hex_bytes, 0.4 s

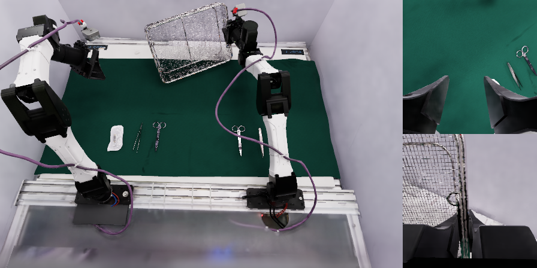R 105 724 893, -43 4 90, 90 -1 43, 9. L -388 684 604, 51 76 40, 76 -17 -63, 60. Camera 869, 0 89 45, 100 0 0

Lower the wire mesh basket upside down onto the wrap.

72F8218237DDA33811FFFA0A78A9306B29FC9062CC
